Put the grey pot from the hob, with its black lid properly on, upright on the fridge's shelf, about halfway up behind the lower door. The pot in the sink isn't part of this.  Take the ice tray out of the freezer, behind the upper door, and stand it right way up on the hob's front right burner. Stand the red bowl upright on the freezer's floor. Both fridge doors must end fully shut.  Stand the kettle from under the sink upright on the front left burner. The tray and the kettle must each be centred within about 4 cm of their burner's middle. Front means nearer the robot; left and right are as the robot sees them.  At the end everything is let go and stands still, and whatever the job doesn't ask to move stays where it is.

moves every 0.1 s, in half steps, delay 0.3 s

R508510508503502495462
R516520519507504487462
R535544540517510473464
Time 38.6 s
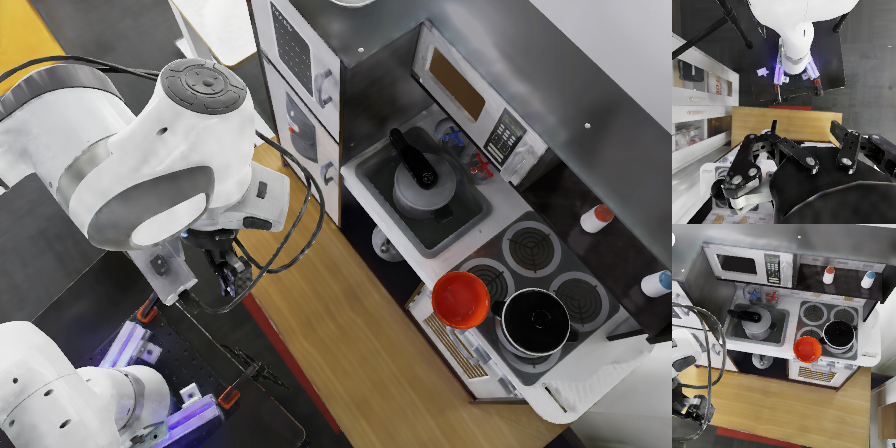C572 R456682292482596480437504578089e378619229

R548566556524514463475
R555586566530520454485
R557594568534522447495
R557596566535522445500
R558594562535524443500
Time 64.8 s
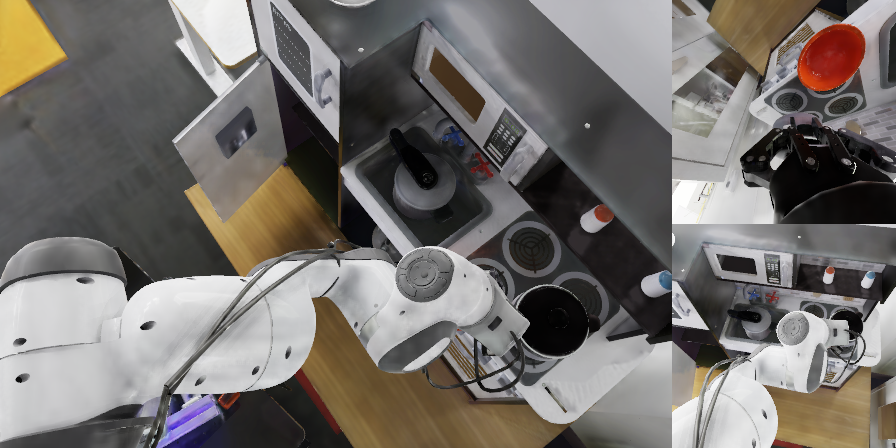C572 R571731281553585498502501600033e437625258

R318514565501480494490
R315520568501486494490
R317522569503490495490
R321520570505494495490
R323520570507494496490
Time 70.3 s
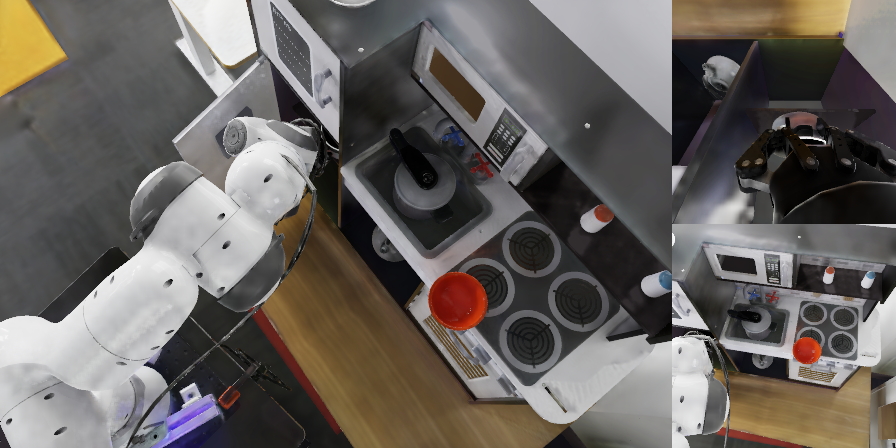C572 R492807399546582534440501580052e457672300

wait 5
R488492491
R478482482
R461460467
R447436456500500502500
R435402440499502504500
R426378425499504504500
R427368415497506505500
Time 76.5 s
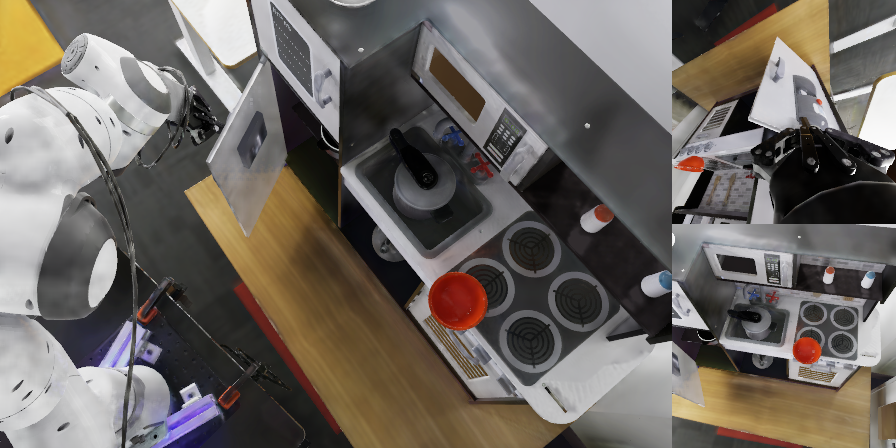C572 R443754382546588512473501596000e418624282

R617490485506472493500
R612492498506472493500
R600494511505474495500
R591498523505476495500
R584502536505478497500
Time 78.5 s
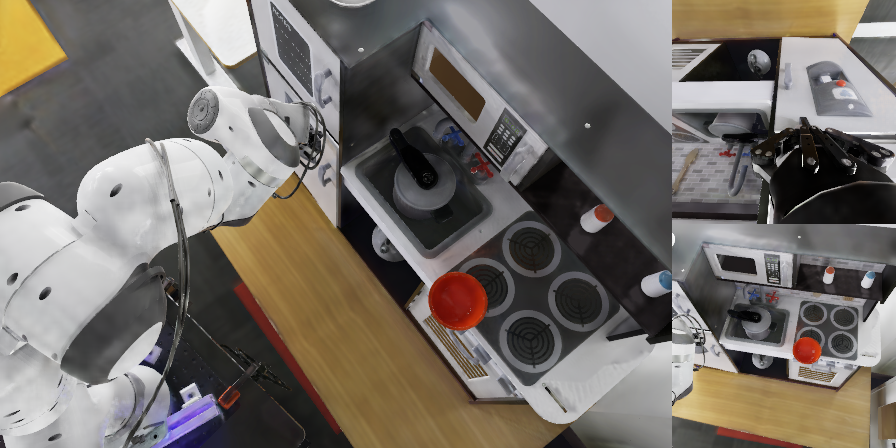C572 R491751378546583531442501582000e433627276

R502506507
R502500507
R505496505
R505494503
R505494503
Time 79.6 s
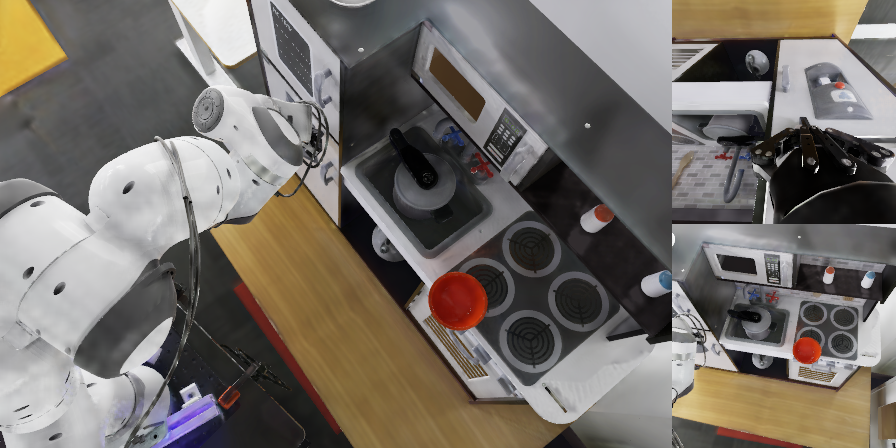C572 R491753380545583532441501581002e433628276

R411422387494502499528
R420430385494502499518
R436438395492502498509
R448444404492500500500
R462442422491500502500
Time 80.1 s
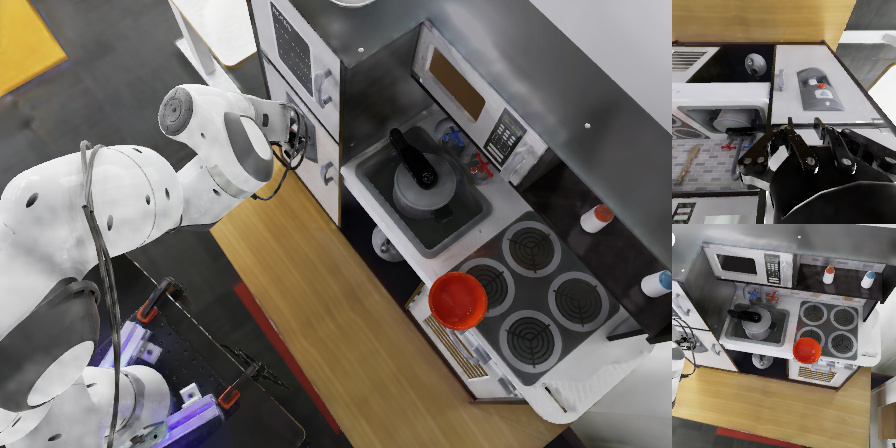C572 R480739374543583535439498579046e418620269

R471438435490498506500
R492426450485498511500
R507414465482496514500
R530402489479494519500
R545392509477494525500
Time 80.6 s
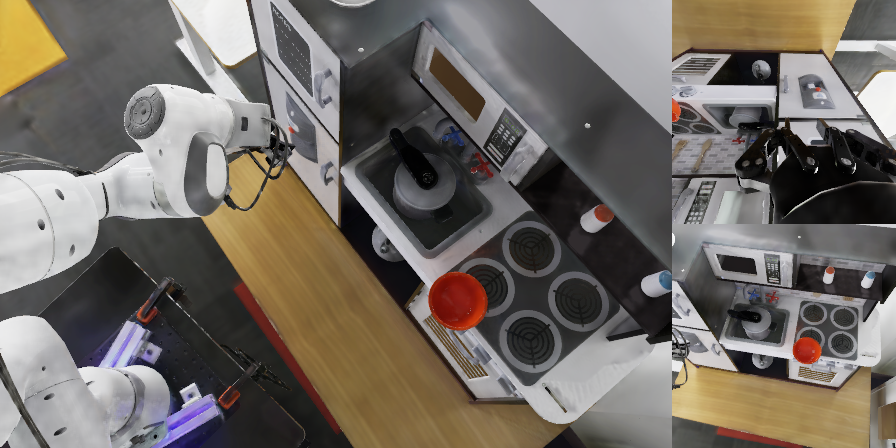C572 R475726365541585533438499579050e399615259

R551404525479494526500
R551422534481494524500
R547454541485494519500
R546476545488496515500
R535494540493498513500
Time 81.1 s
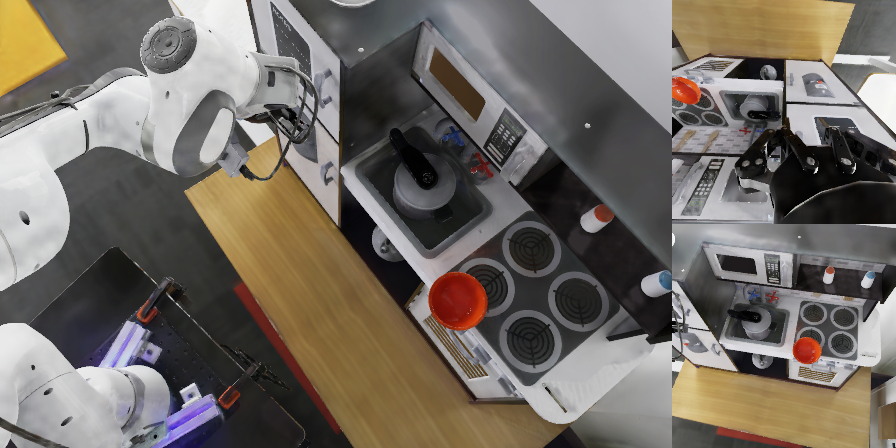C572 R483705364532592525436501577050e398615254

R527502532495500511500
R512508518496500509500
R499510506496500509500
R490510498496500507500
R485510494496500507500
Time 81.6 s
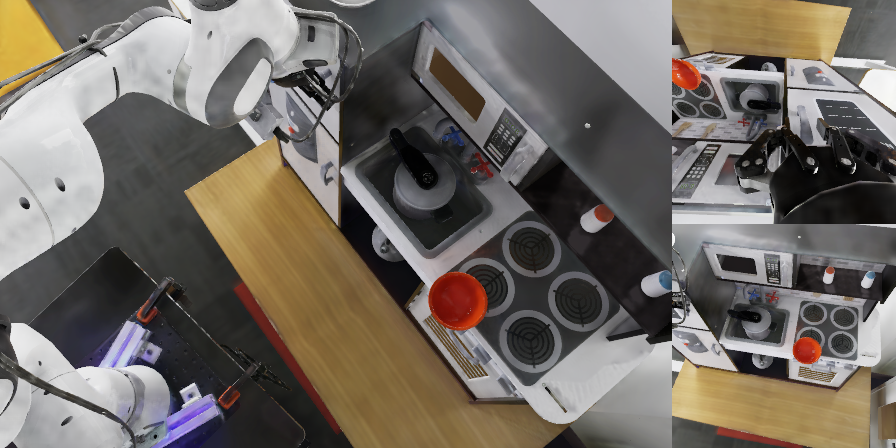C572 R493698371527594522435501576050e406616261

R484512492496500507500
R482512491496500507500
R485510492497500505500
R489506495
R492504498
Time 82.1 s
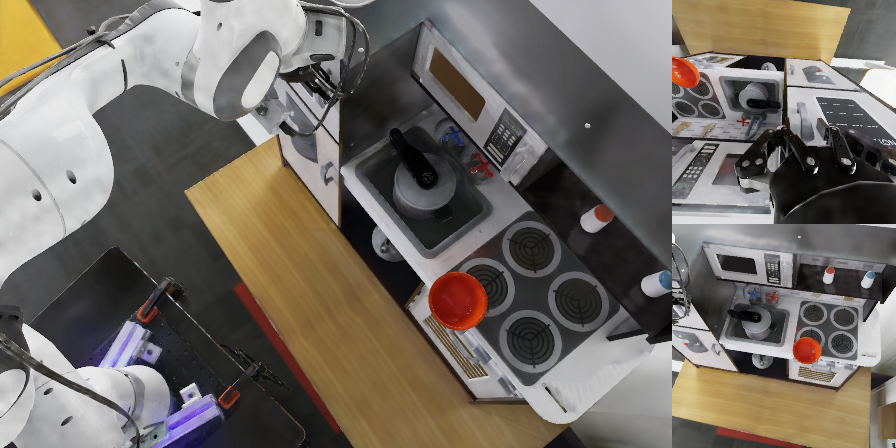C572 R494698372526594521435501576050e408616263

R496502499
hold
hold
hold
hold
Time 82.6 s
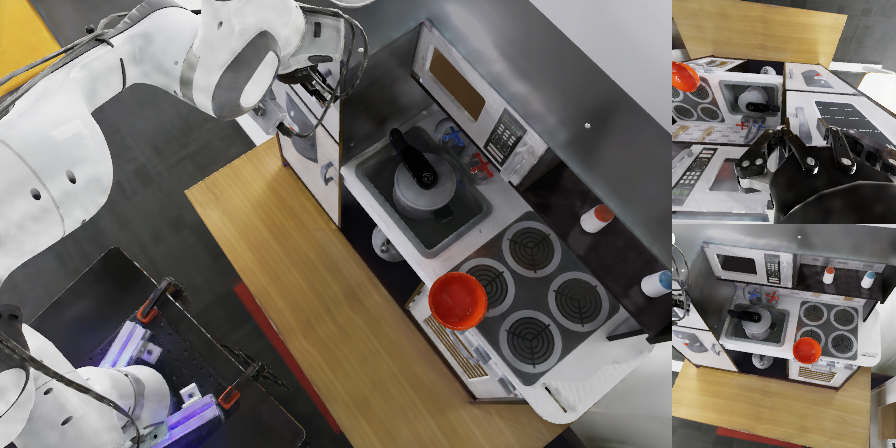C572 R492699372524595520435501576050e408616263

R500500498500500500460
R500500498500500500460
R500500498500500500460
R500500498500500500463
R500500498500500500473
R499500498500500500481
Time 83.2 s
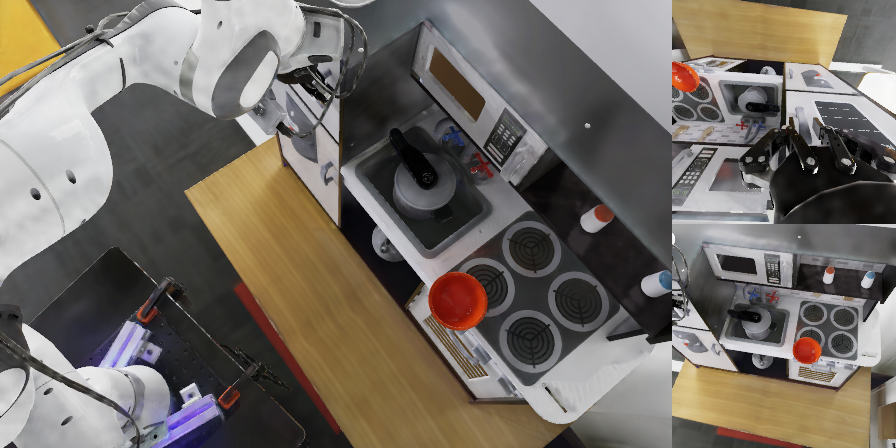C572 R492699372524595520435501576032e408616263

R499500498500500500481
R500500498500500500481
R500500498
R500500498
R500500498
R499500498
R485500492500506500490
R473500485500512500490
R445500472500526500490
R419500461500538500490
R392500456500548498490
R375500456500554498490
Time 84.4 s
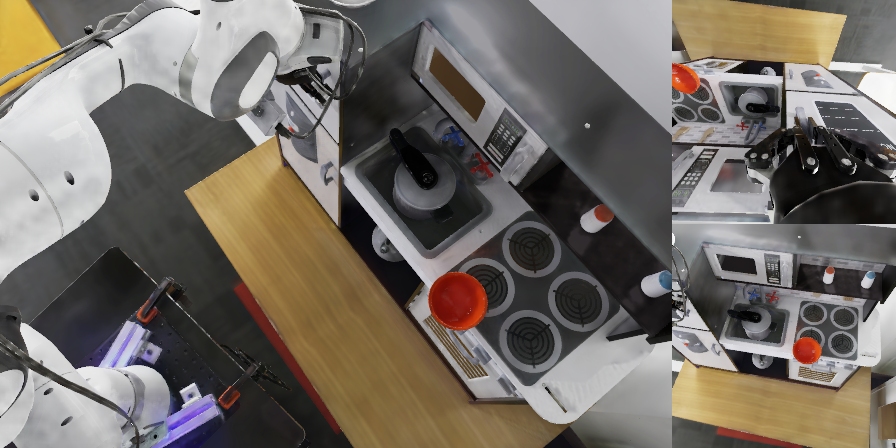C572 R491699371524595519436500577019e407616262

R364500465499556496490
R360500473499556496490
R359500487499554496490
R360500497501554496490
R364500509499554496490
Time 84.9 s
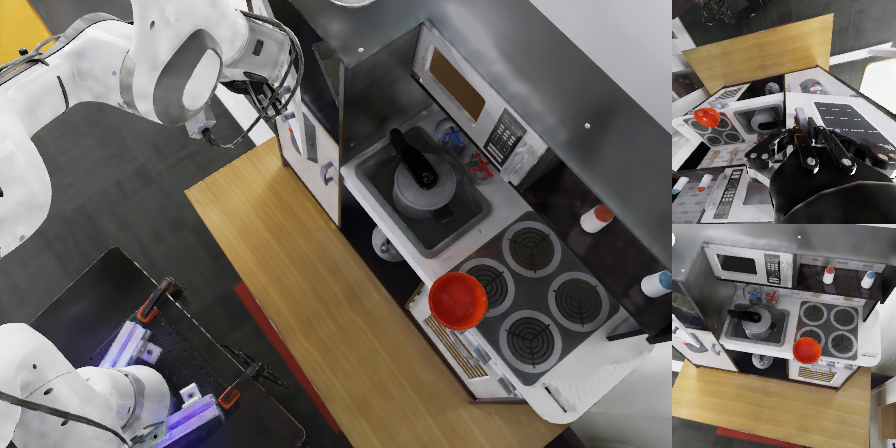C572 R473699365527596511461500592019e397615255

R367500518499554496490
R373500529499554496490
R377500539497554495490
R382500548497554497490
R387500556494556499490
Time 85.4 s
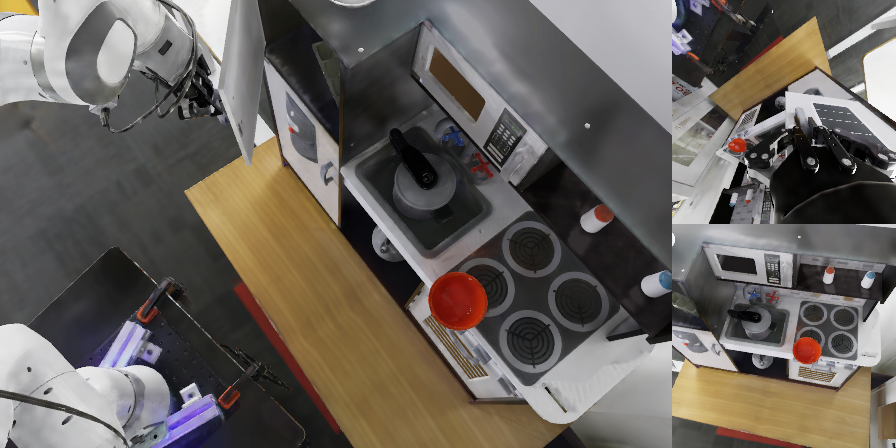C572 R448699365529596502495499600019e390615252

R390500567494556500490
R392500576494558500490
R404500579496552501490
R414500579496548501490
R431500567496538501490
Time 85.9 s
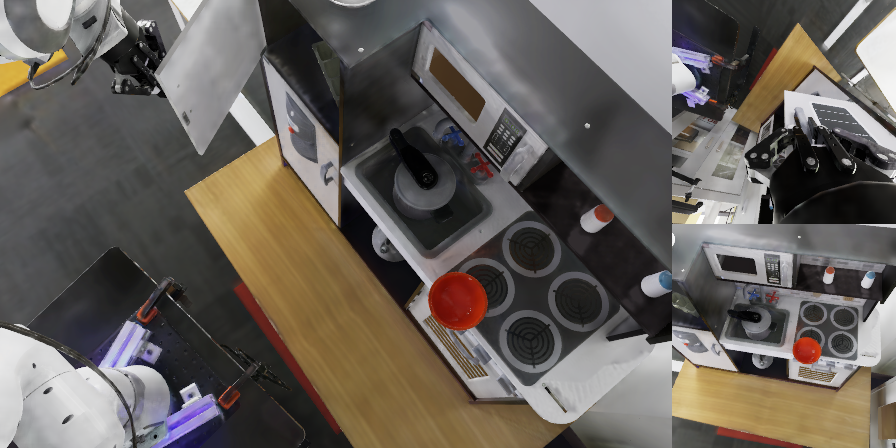C572 R428699374530595493528498596019e392616260

R446500556496530501490
R463500540496520501490
R474500528498512501490
R482500520498506501490
R488500515
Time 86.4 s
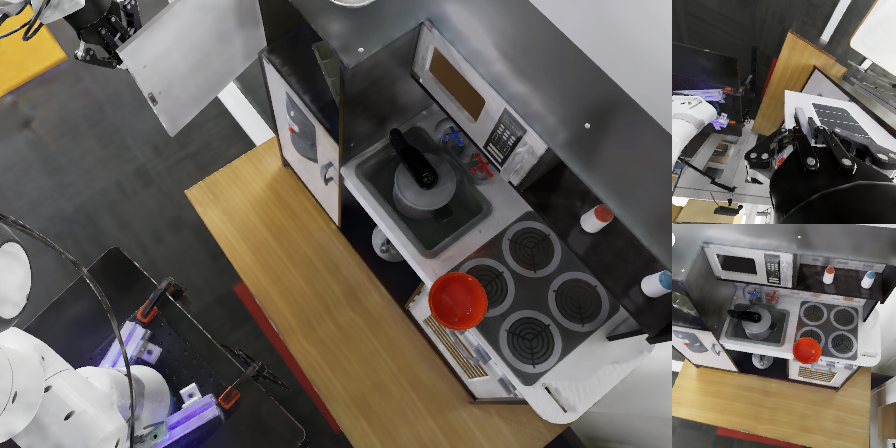C572 R416699384527595485550499587020e401619274

R488500514
R488500514
R491500512
R492500508
R494500507
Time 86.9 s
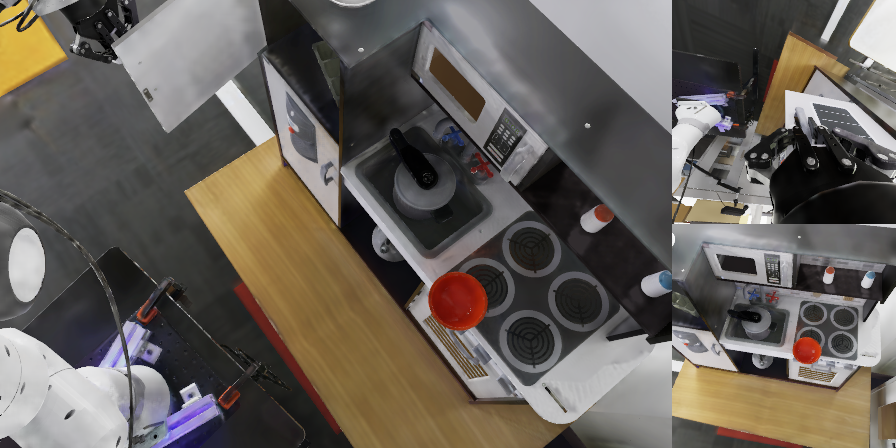C572 R414699385526595483553500585020e403620278

R497500503
hold
hold
hold
R500500500502500500530
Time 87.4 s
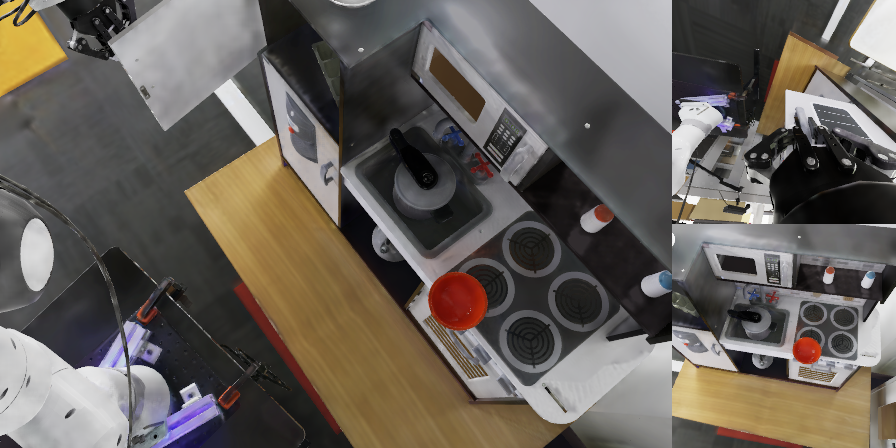C572 R413699386526595482554501584020e404621280

R500500500502500500530
R500500500502500500530
R506500500502500500521
R513500499502502500512
R513500499
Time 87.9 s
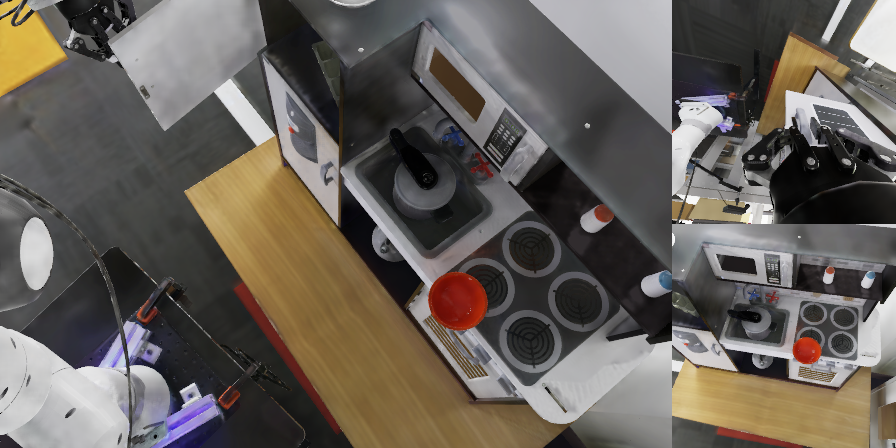C572 R412699387526595482553501585033e404621280

R511500499
R506500500
hold
hold
hold
